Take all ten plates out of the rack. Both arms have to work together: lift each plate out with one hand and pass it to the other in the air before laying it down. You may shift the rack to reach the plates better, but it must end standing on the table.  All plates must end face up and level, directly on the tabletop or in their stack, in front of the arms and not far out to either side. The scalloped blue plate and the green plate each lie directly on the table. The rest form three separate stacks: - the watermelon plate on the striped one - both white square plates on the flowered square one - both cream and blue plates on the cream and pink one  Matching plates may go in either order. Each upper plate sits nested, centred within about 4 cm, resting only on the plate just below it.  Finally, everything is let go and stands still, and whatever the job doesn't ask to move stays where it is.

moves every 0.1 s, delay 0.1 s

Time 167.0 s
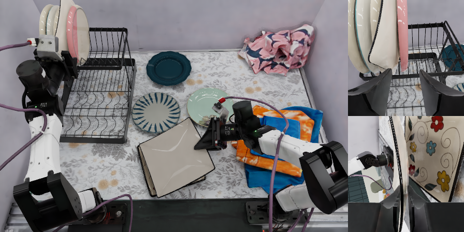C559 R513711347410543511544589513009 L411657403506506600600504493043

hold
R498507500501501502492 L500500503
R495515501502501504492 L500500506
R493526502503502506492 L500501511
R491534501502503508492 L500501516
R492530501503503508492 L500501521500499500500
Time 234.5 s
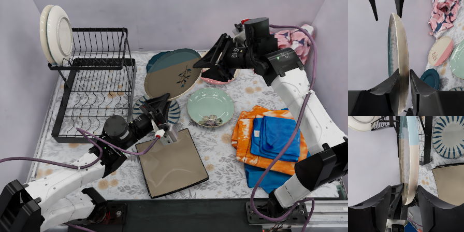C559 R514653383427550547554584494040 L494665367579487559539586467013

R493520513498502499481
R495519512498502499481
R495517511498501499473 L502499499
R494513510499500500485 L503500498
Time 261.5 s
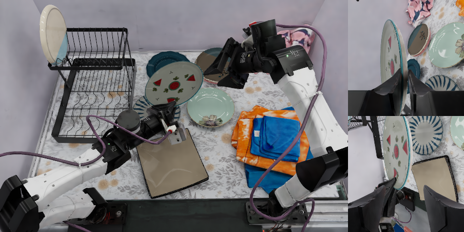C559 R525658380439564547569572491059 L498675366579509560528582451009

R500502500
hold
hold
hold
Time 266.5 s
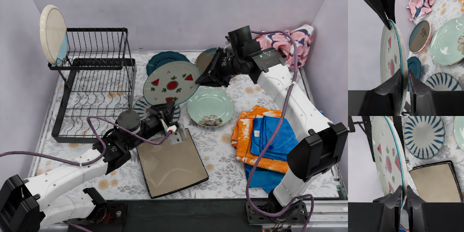C559 R515671387440568543570570486006 L497675367578509562528583452009

R499496500 L503502498500501499519
R500494497 L495518505496496504510
R500489494 L489530510493492507528
R500484493 L488544510489491511519
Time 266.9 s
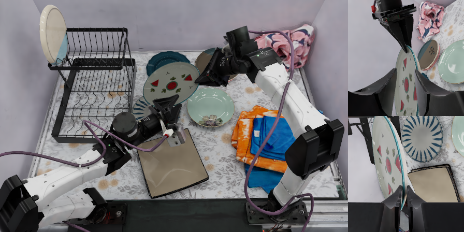C559 R515674389441569543571569487006 L501664364584493554534585459030

R499480492 L480554505486490514524
R498478491 L472559499484490515512
R498477491 L460562492483489515517
R498476491501501503494 L465571498481489518510
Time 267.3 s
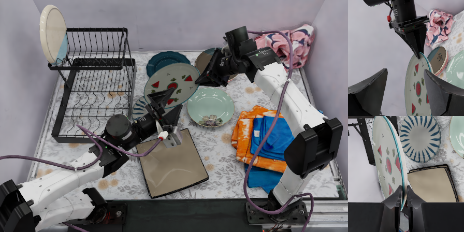C559 R515675389442569542572568487006 L499657360583483553539585465058

R498476491501501503494 L476581508478490520507
R498477490501501503494 L488589517475490523500
R498477490501500503494 L491593521474489524500
R498477490500500503494 L490592522475489523500
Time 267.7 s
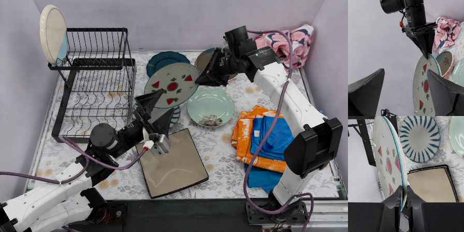C559 R515675389442570543572568486006 L494653355583478551543585468066

R498478491500500504494 L489589521476489522500
R498483493500500503494 L489581518478490520500
R499490494499501503494 L477564505481491517500
R499493493 L473547496484493513500
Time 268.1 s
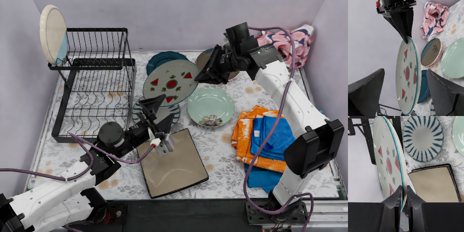C559 R515671389442569543572569487006 L493666359582492556535585461066

R499492495 L461532494486492507500
R499491496 L456523497486491502500
R499492497 L463527501484493502500
R498494499 L466530505482494501500
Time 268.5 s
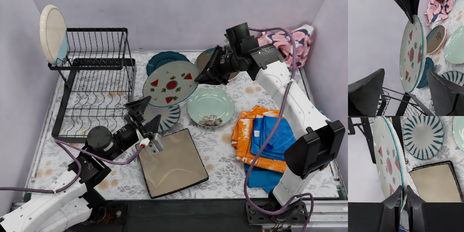C559 R515670387442569543571569485006 L481665359576491565541584464066

R498498500 L469530508480495499500
R497500500 L465529511479494496500
R498500501 L476528506481497497500
R495506501502501503494 L477524504481498495494
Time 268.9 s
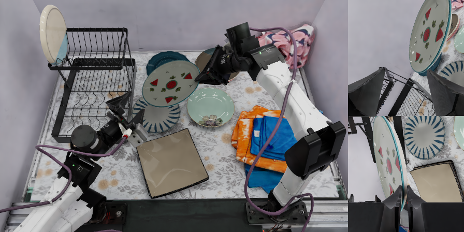C559 R515669387441569543570569485006 L468664364567490574551579465066

R493511502503503504494 L476521505481498493494
R491516503504504505494 L471519508481496492495
R489521506504505505494 L467515510481495490500
R487523512506506506494 L470510509482496488500
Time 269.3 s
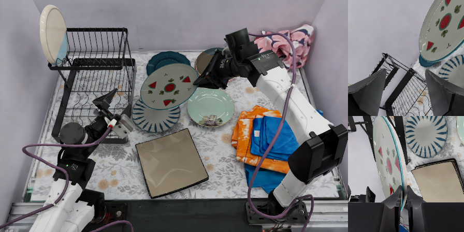C559 R513672384440567543568571484006 L457664368560490580559573465060

R487525515507508506494 L468506511482495487500
R491518516507508505494 L480505506485498489500
R490519518509510506494 L480502506486498488494
R489520519510511507494 L477500507487498487494
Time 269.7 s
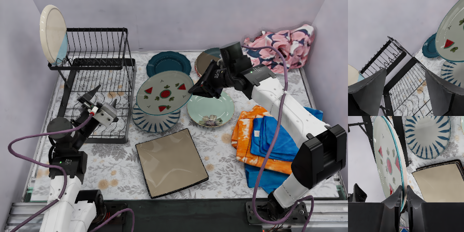C559 R509680384438565544564574481006 L446664372551491585569563465060

R488523519511512508494 L472498510487496487495
R487524518510512508494 L467497513487494486500
R487521520511512508494 L469497513487494485500
R488517522512513508494 L466496513487493484500
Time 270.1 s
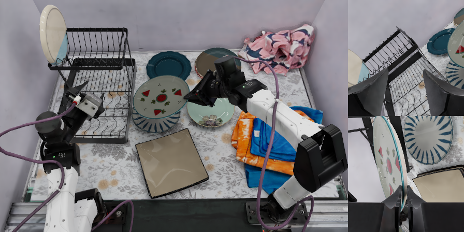C559 R506690383438561549559577478006 L435662376543491590578554468054

R492507522512511507494 L477498509489496486500
R493508523512511507494 L477498509489496486494
R493513523512511507494 L475499510488495485494
R493520521511511507494 L469497511488493485500
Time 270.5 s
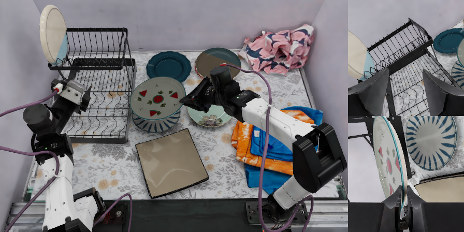C559 R503694384438556555554581478006 L424661381535493593585544471051

R494525519509510505494 L465495512488492484500
R495525519508509503494 L465498513487492483500
R497524521507509502494 L463499514487491481500
R500518520507508502494 L475503509488494484500
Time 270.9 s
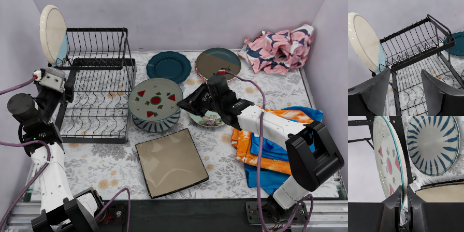C559 R500700384438552559550584479006 L412656386525493597592534479049

R501520518507507502494 L475505509487493483494
R501523517507507501494 L472506509486493482494
R501526516506506501494 L467504512486491482500
R501529515505506500494 L465508514485490481500
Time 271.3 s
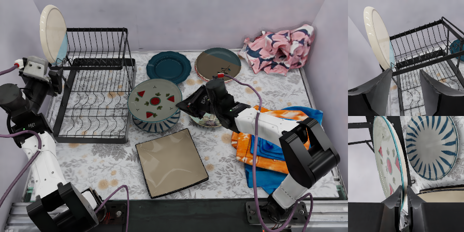C559 R499704385438550560548585480006 L402652390518494598595525484043

R502528514505506500494 L470512514485491482500
R502524514506506500494 L474513513486492483500
R502519514506506500494 L480514509488493485500
R502517514506506501494 L487516508489495487500
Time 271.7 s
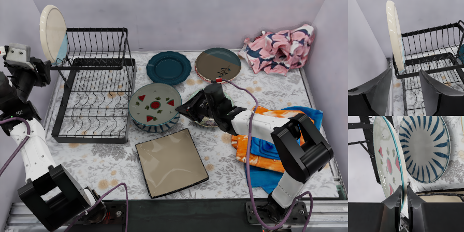C559 R499711386438551560549585479006 L393651396510497599598516490043

R503516514506506501494 L492516508490496489500
R503517513506506500494 L494515509490497490500
R504518512505506500494 L496515509491498491500
R504517512505506500494 L498514508491498492500
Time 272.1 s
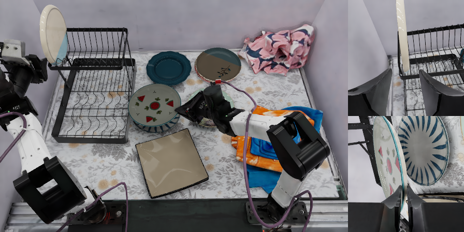C559 R498713386438550560548585480006 L389652399507499600599511493043

R504516512505506500494 L500513507492499492500
R504515512505506500494 L501511508492499493500
R505515511505506499494 L503510508493500493500
R505513511505506499494 L504509506493500494500
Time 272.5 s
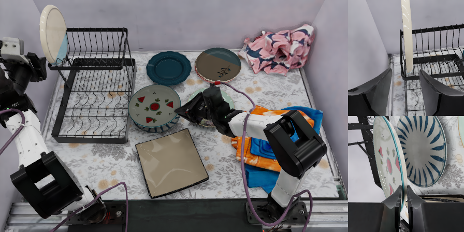C559 R498715386438550560548585480006 L387654402506501600599510494043

R505512510505506499494 L505509503493500494500
R505512511505506499494 L505507501494499495500
R506512511505506499494 L505506500494500495500
R506512511505506499494 L505506500494500495500
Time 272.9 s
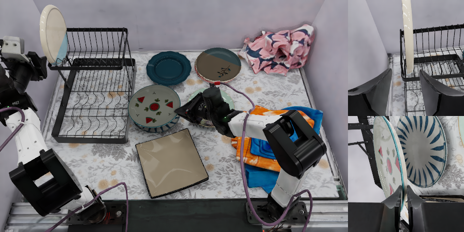C559 R498715387438549561548585480006 L387655403505501600599509494043

R506510510504506499494 L505506500494500495500
R504503509504505500494 L505508499494500495500
R500493508505503502494 L504512499493500494500
R498488507506501503494 L502515498493500494500
